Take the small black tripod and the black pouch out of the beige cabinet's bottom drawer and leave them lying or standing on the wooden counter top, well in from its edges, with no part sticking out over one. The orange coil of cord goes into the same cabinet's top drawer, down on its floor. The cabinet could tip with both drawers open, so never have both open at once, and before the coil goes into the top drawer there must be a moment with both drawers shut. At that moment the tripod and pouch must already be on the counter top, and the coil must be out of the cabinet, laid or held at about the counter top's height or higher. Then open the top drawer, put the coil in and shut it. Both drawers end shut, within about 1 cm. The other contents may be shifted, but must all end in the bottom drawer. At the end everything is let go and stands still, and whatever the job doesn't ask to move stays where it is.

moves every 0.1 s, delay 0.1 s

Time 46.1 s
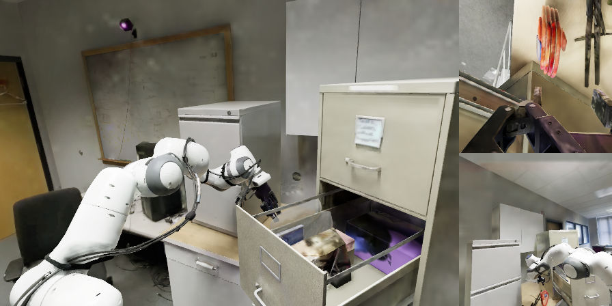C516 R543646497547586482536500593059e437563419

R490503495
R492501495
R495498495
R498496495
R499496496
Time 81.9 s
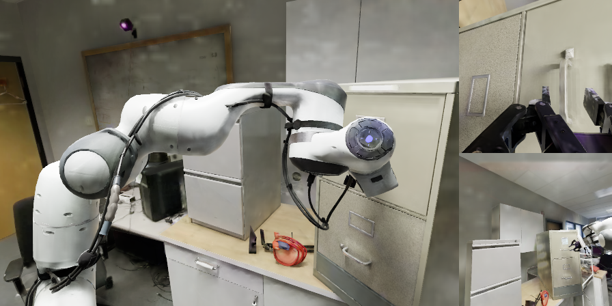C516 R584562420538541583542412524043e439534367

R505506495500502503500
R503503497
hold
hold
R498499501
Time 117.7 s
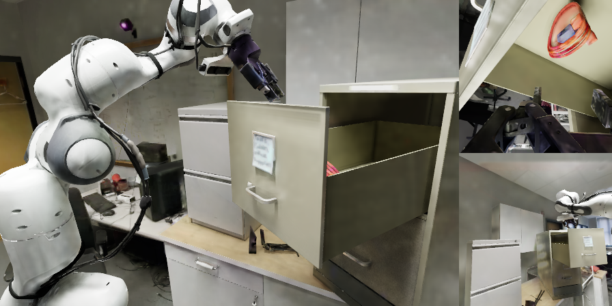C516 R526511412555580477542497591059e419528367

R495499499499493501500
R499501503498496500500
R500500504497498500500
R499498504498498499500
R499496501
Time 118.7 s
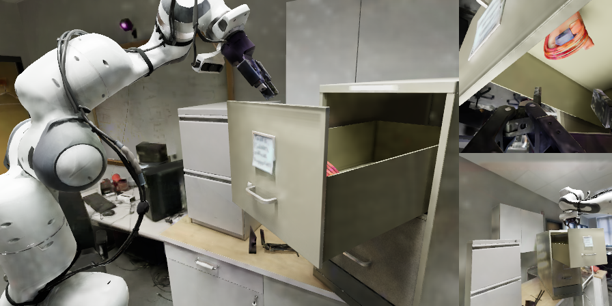C516 R524512412556580480536498593059e417527360

R501498498
R501498498
hold
hold
hold
hold
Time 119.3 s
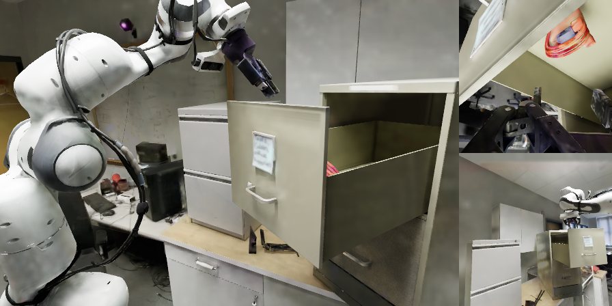C516 R525511412556580480536498593059e417527359

R499501502
R499501502
R499501502
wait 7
R493495492500494500500
R486490484500488500500
R477486474500481499500
R471486465500477499500
R467494460501474499500
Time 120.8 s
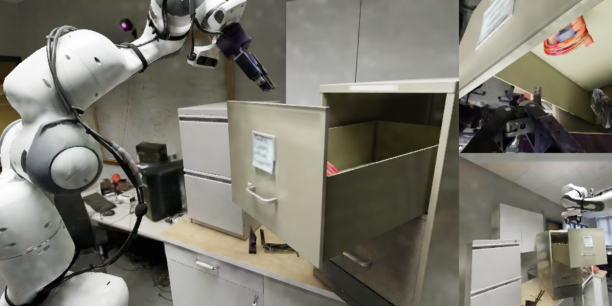C516 R521506408559580486525498597059e415528352

R466501459501473499500
R467511461500472498500
R469517464500472497500
R474526470499471497500
R478533473499471496500
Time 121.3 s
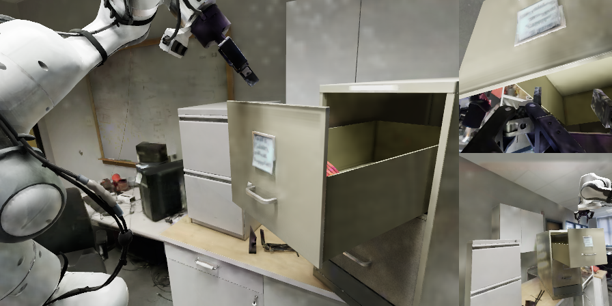C516 R509504393560580506494497600059e411533328

R486540480499473496490
R492543486500476496490
R497542492500479496492
R499534499500484496500
R502530502500486497494
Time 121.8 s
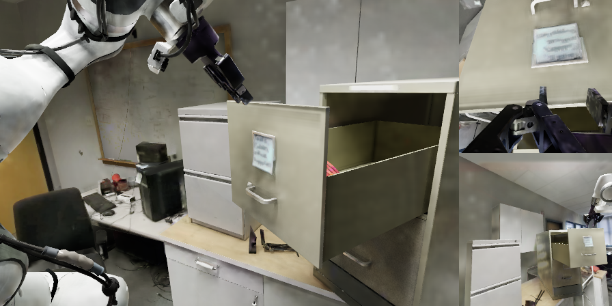C516 R504513385559578520470498595048e410544309

R505527504500488497494
R507525504500490498494
R508523504500491498500
R508521504500491498500
R508520504500491498500
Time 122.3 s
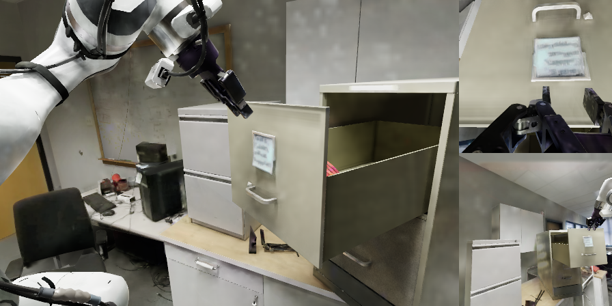C516 R504519383558578525461500592042e411550302

R507520504501492498500
R507519504501492498500
R507516505501494498500
R507514506501495498500
R507511507501496498500
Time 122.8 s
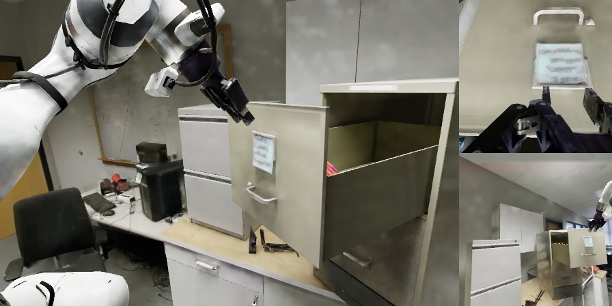C516 R504522382557577528457500590042e411553299

R507510507500496499500
R507510507500496499500
R507510507500497499500
R506509507501497499500
R504506505
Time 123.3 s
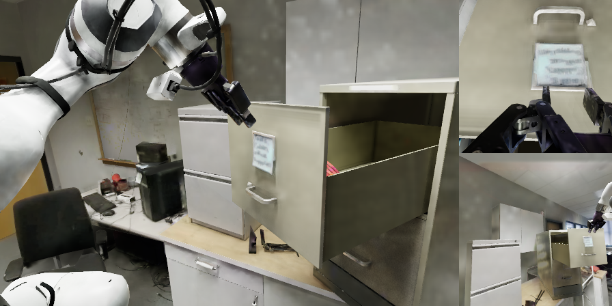C516 R506524384557577529455501589042e413554298

R501503502
hold
R499499498
R499498499
hold
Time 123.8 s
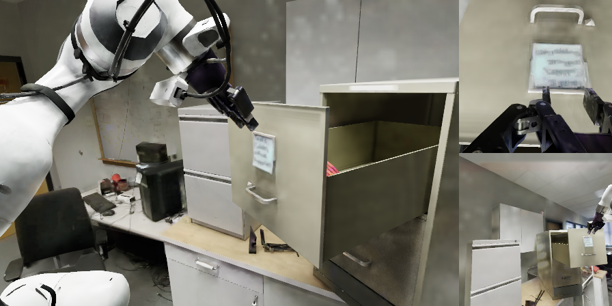C516 R506525384557576531453499588042e415556296

hold
hold
hold
hold
hold
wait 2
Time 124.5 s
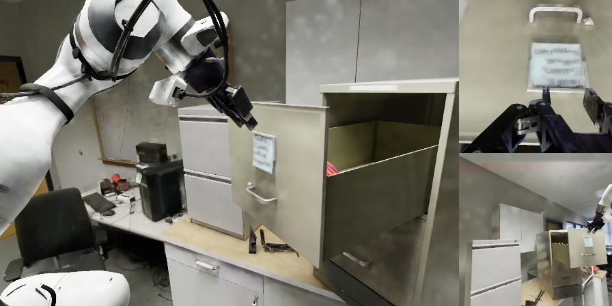C516 R506524385557576531453499588042e415556297

hold
R501500498
R506500500
R511500504
R516499507
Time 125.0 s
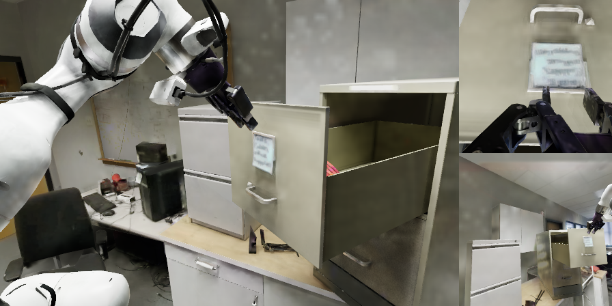C516 R506524385557576530454500589042e415555297

R520499509
R522498510
R523497511
R524496513
R526496516501498499500
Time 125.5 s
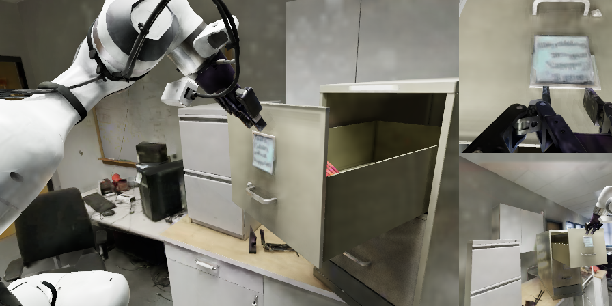C516 R513525387558577528456501590042e416553299

R534496521502497498500
R542496525503497496500
R540496524503497496500
R547496528503497495500
R551496530503498495500
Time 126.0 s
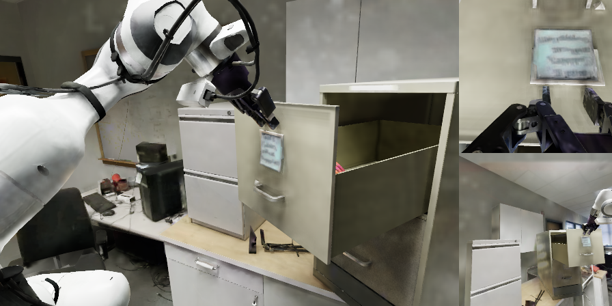C516 R520525391560575530456500590042e419552302

R554496532503498494500
R558496534503498494500
R560496535503498493500
R560496535503498493500
R547496528502498495500
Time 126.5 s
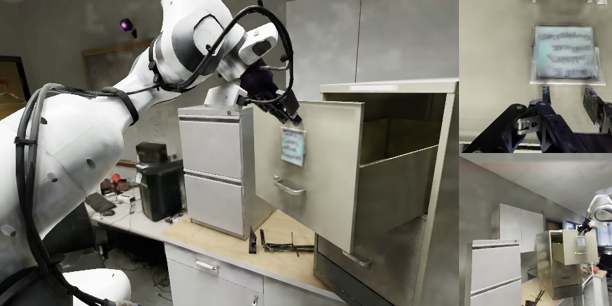C516 R536526399564570532455500589042e426549306

R546496528502498495500
R547496528502498495500
R552496531503498494500
R544496526502498495500
R546496528502498495500
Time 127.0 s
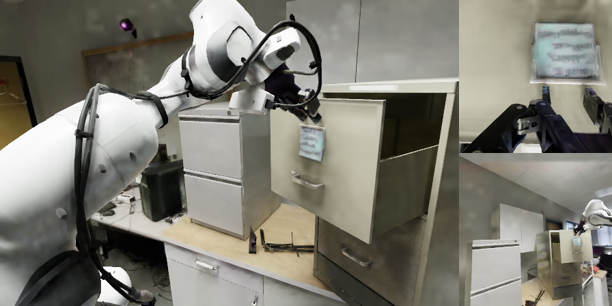C516 R549526406567566534455499589042e433547312

R548496528502499494500
R553496531503499494500
R544496526502499495500
R545496527502499494500
R547496528502499494500
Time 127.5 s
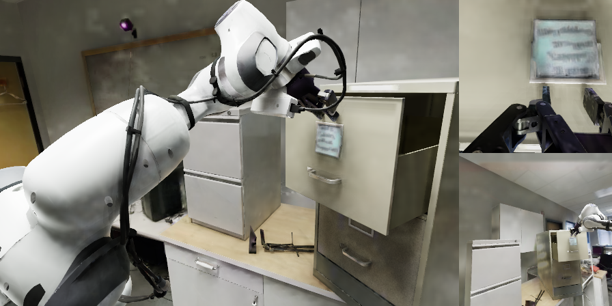C516 R561526412570561536455499589042e440546318

R551496530502499493500
R543496526502498495500
R545496527502499494500
R546497527502499494500
R547497528502499494500
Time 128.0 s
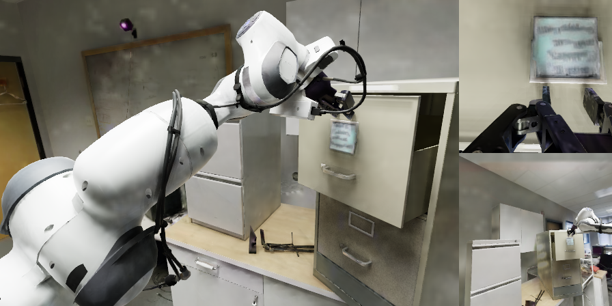C516 R574526419573557538455499589042e447547326

R549497529502499494500
R550497530502499494500
R544497527502499495500
R538497523501499495500
R532497520501499496500
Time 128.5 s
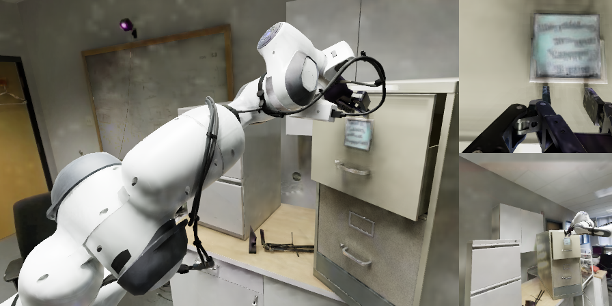C516 R588526426576552539455500589042e456549335

R528497518501498497500
R526497517
R526497517
R526498517
R526499517
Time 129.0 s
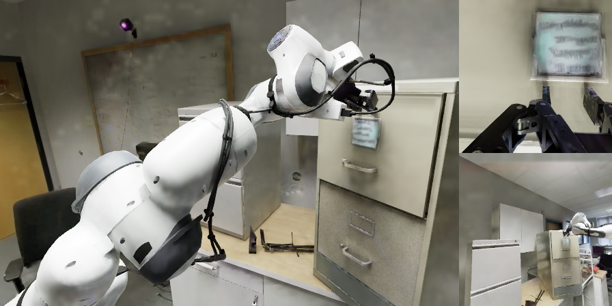C516 R593525429577551538455501589042e459550341

R521500516
R517501514
R502498506
R491495500
R483493496
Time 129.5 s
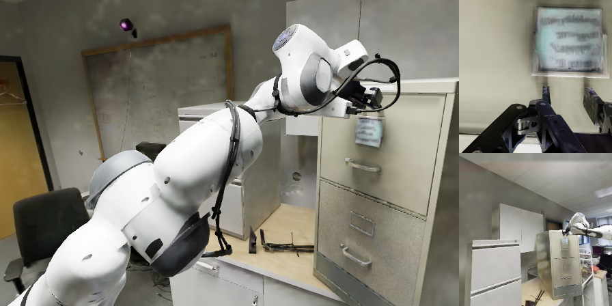C516 R595523429578550539455500590042e461551344

R484497498
R482502498
R482505500
R481506501
R482506502
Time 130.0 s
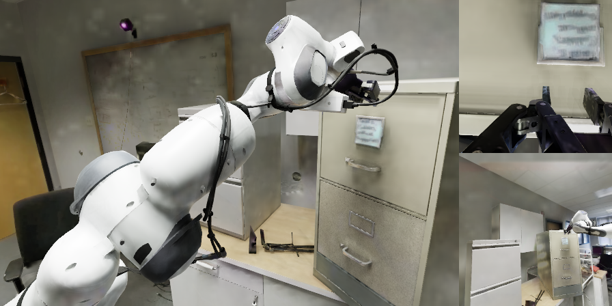C516 R591519426578548540454501589042e458549339

R484507502
R486507503
R486507503500499503500
R486507503500499503500
R487507503500499503500
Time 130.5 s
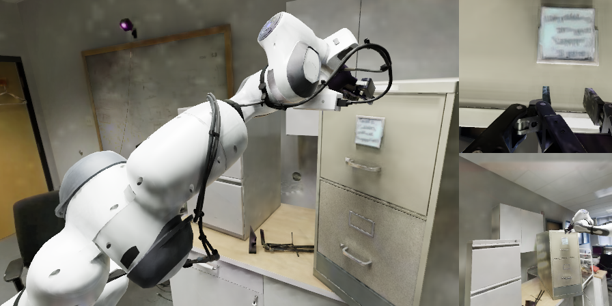C516 R587517424578548539455501589042e455548336

R490508504500499503500
R492509505500499503500
R493510507500499504500
R494510507500499504500
R494509507500499503500
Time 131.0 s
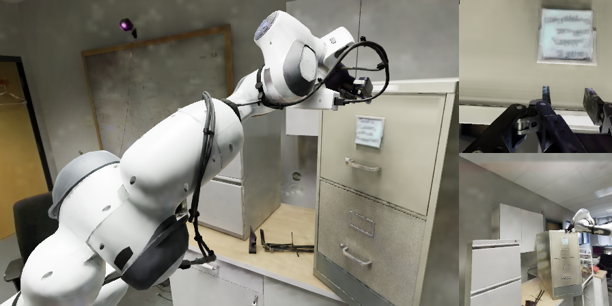C516 R586517423579548539455502589042e454548335

R495509507500499503500
R495508506500499503500
R496506503
R498503500
hold
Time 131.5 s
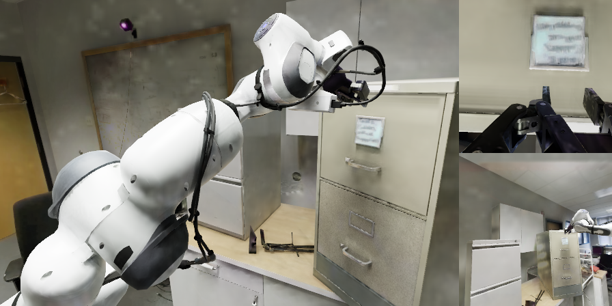C516 R584520425577550540454500589042e454548335

hold
hold
hold
hold
hold
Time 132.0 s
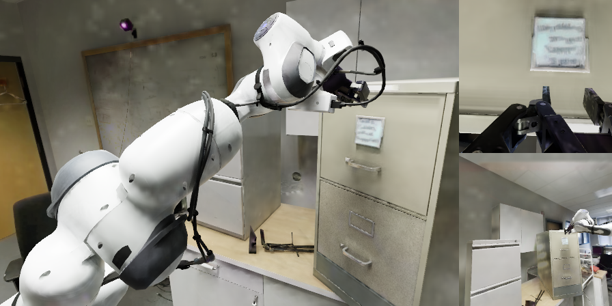C516 R584520425577550540454500589042e454547335

hold
hold
hold
hold
hold
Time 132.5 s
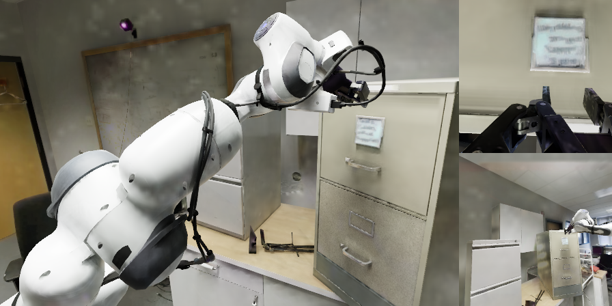C516 R584520425577550540454500589042e454547335

hold
hold
hold
hold
hold
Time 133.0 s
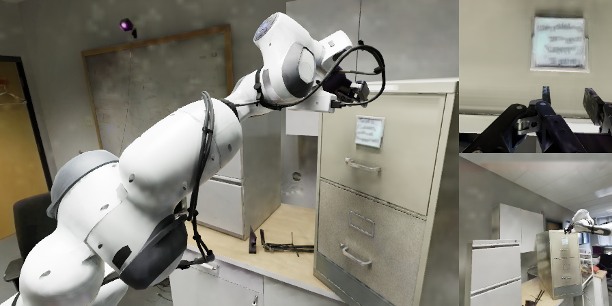C516 R584520425577550540454500589042e454547335

done
